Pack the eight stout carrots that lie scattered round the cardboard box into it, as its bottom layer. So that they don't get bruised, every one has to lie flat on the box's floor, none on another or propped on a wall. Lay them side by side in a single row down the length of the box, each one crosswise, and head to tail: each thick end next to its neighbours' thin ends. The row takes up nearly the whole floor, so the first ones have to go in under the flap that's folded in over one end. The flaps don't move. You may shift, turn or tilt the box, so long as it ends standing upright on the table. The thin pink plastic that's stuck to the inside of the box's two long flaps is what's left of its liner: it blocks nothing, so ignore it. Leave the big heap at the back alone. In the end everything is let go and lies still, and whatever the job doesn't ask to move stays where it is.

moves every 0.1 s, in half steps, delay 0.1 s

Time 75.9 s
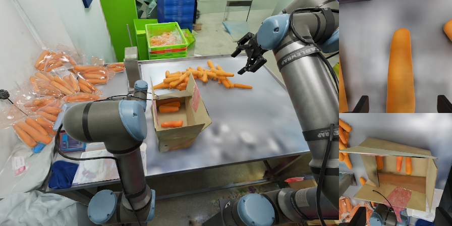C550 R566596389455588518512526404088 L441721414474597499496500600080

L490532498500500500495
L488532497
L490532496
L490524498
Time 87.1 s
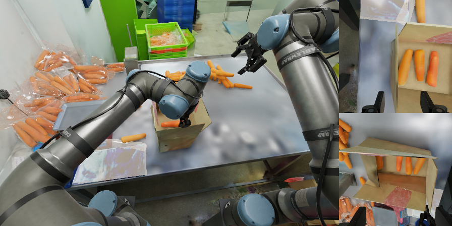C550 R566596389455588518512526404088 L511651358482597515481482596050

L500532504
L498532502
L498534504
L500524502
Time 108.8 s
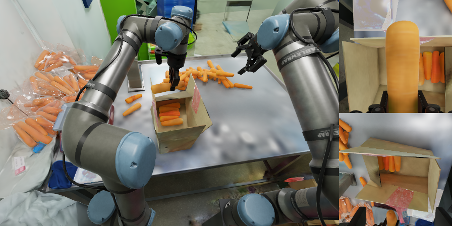C550 R566596389455588518512526404088 L503631394485599493487505599038

L531698557501500514490
L530728549501498516490
L525746531501498518490
L520750509501500520490
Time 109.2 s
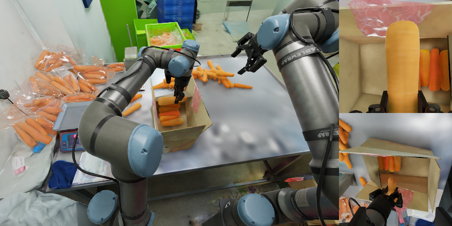C550 R566596389455588518512526404088 L509668404477597494486503599038

L509738488501500518490
L501714472503500516490
L494680464503500514490
L492636464503500512490
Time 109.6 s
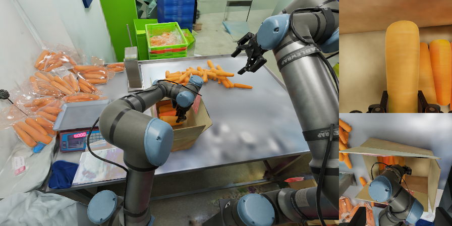C550 R566596389455588518512526404088 L510710402466594495485500599038

L493584474500500506490
L495536488
L498510498
hold
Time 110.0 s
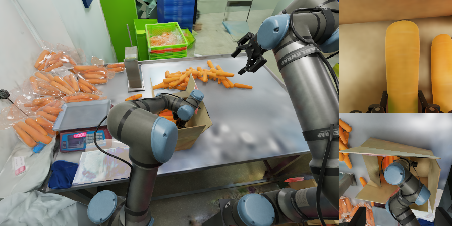C550 R566596389455588518512526404088 L509725398463593495485499599038

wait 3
L500512500
L500524500
L498526498
L498516498500500500514
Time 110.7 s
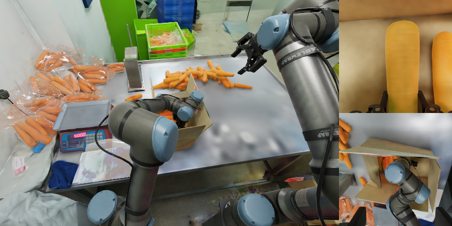C550 R566596389455588518512526404088 L509727398463593495485499599038

L498504500500500500506
L500502500500500502506
hold
hold
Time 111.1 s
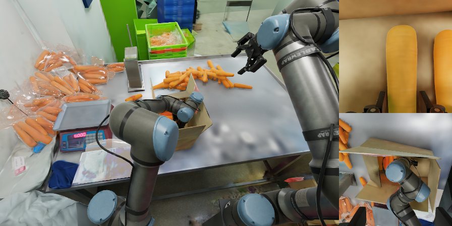C550 R566596389455588518512526404088 L509728398462592495485499599045

hold
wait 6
L500480500
L500460500
L492422500
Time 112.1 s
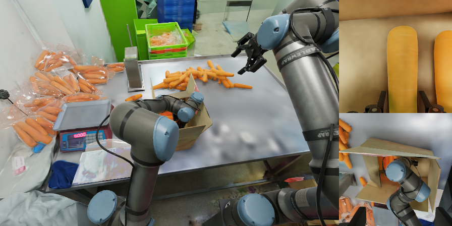C550 R566596389455588518512526404088 L509727398462592495485499599044

L486400503
L472380503500496498500
L466376504500494496500
L458372502502492496500
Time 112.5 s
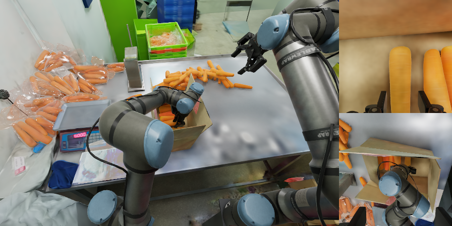C550 R566596389455588518512526404088 L506709398462592494484500599044

L456372504502492496500
L454372504502490496500
L454374504500490496500
L454374502500490498500
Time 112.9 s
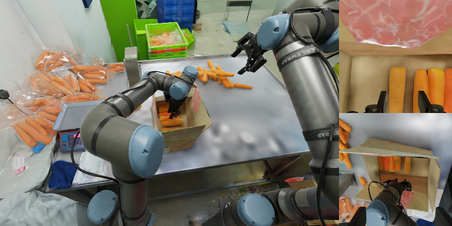C550 R566596389455588518512526404088 L498686398465593493479500598044

L452374502500492498500
L452374502502492496500
L450376502502492496500
L444378503500490496500
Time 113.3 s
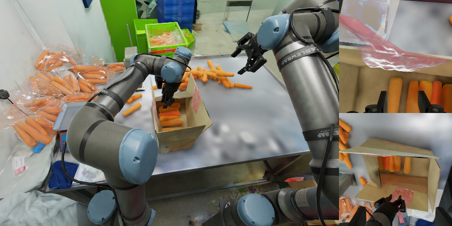C550 R566596389455588518512526404088 L489663398466594491474500596044

L438380503500490496500
L428388503500492496524
L422392503502492498524
L418408504500492498524
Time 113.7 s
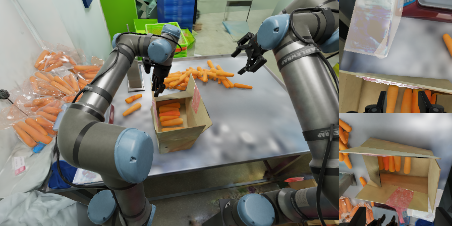C550 R566596389455588518512526404088 L478641399469594489468501595050

L418420502502492498512
L434444501500494498500
L452460500
L476482501
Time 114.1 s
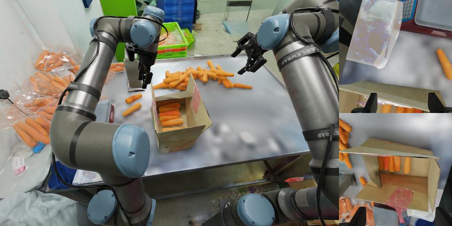C550 R566596389455588518512526404088 L464628399470595488464501593068

L488494503
hold
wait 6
L497516518500496500500
L485564567500490500500
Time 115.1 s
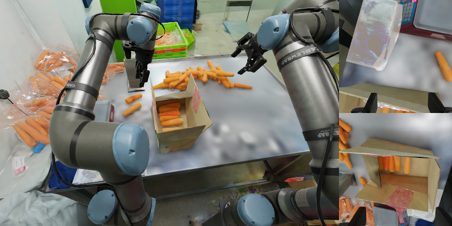C550 R566596389455588518512526404088 L462627400471595488464501593068

L466632632500482502500
L442704679498474504500
L419760694496470506500
L441680623496480504500
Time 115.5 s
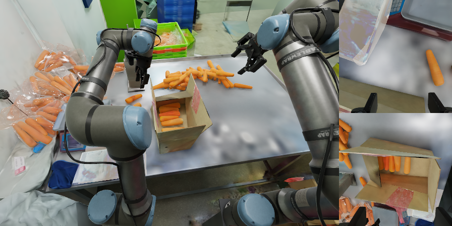C550 R566596389455588518512526404088 L455653424471594484452500588068

L435696607496478504500
L424726601498476504500
L432700585498478504500
L440676555498484504500
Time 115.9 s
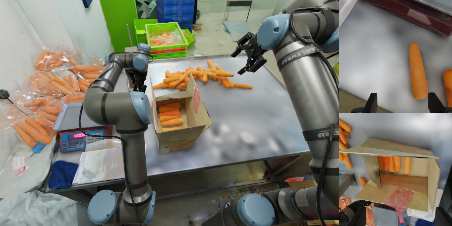C550 R566596389455588518512526404088 L441693446471593478440500580068

L444660541498484504500
L444662537498484504500
L475572513500492502500
L496520502
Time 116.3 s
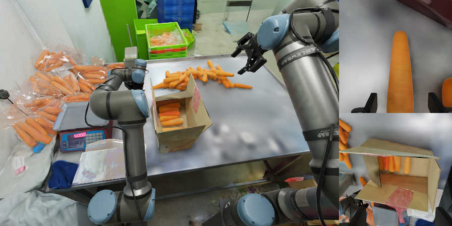C550 R566596389455588518512526404088 L431720453471592474433500574068

hold
hold
hold
L498510494
L494520490500502500500
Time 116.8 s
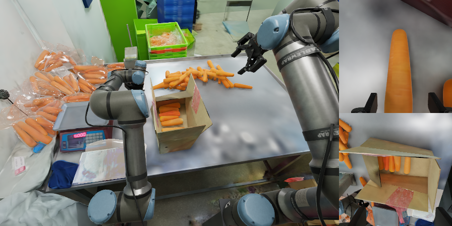C550 R566596389455588518512526404088 L431721453471592474432499574068

L491528488
L489526488
L491526488500502500500
L489526486
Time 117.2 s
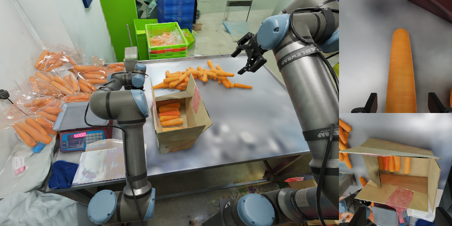C550 R566596389455588518512526404088 L430726451471592474433499574068

L492522490
L492516492
L496512496
L496508498500502500460
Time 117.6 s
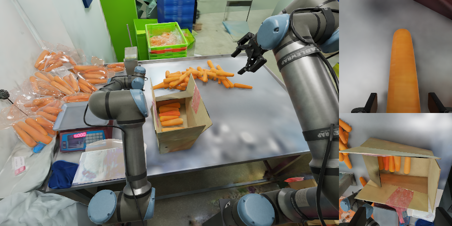C550 R566596389455588518512526404088 L429730450471592474434499575068

L498504500500502500460
L498502500500502500460
L500502500500500500460
L500502500500500500460
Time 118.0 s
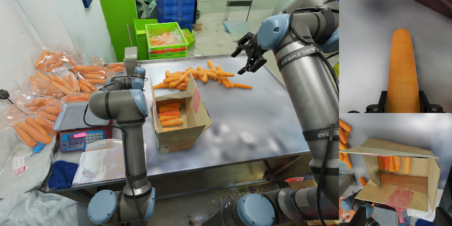C550 R566596389455588518512526404088 L428731450470592475434499575042

L500502500500500500460
L500502500500500500460
L500500500
L500500500
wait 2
L500482498
L500464498
L504426496
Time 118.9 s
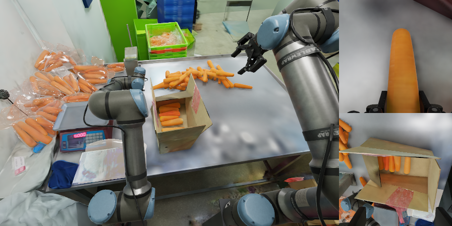C550 R566596389455588518512526404088 L428730449470592475434500575042

L508402496
L516382489500504498490
L521378485502508496490
L525374481502512494490
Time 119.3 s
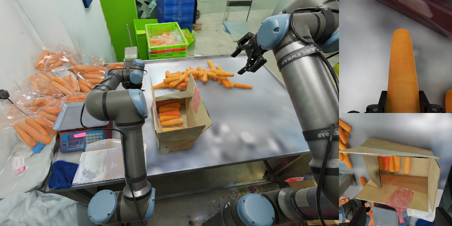C550 R566596389455588518512526404088 L430712448471592475435500576042

L527374479502514494490
L531374479502516494490
L531376477502516492490
L535376474504516492490
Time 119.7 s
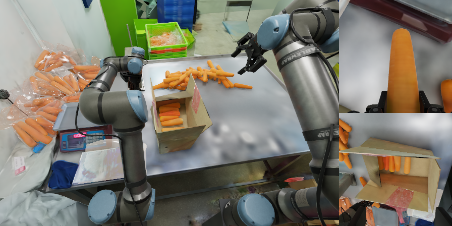C550 R566596389455588518512526404088 L435690444472593478442502581042

L537378470502516492490
L544382464504516494490
L548386458502516494490
L558394451504514494490
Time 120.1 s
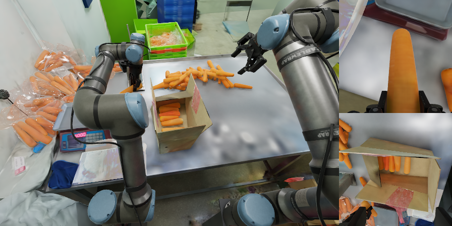C550 R566596389455588518512526404088 L441669438475595482451504587042

L562398447502516494490
L569408441502516492490
L573414437502516492490
L577420432502514492490
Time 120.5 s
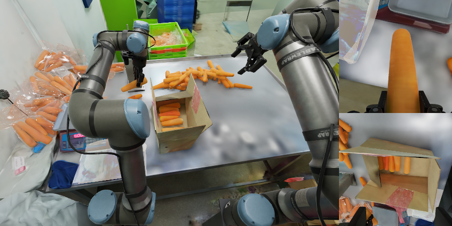C550 R566596389455588518512526404088 L453651428477596485459505591042

L579422432504516494490
L579424430502516494490
L579424430502516494490
L579424430502514492490
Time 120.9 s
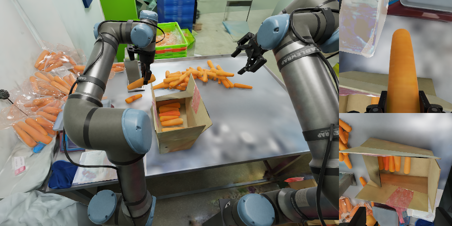C550 R566596389455588518512526404088 L467637415480597488469505595042

L579424430504516492490
L579424430504516492490
L579424430502516494490
L573430435502514494490
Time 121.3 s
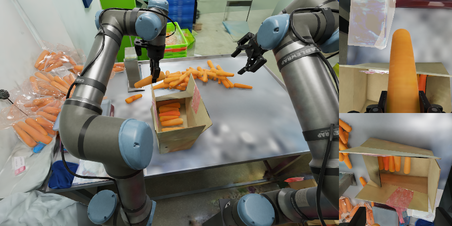C550 R566596389455588518512526404088 L481624403483598491478505597042

L567436439502514494490
L550452454502510496490
L539462466502508496490
L519482483
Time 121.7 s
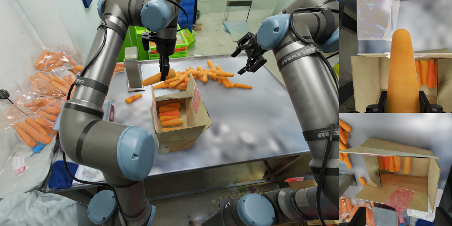C550 R566596389455588518512526404088 L492613393486599493486505599042

L510492492
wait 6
L504514506498500502490
L515554521496500504490
L532616543494502508490
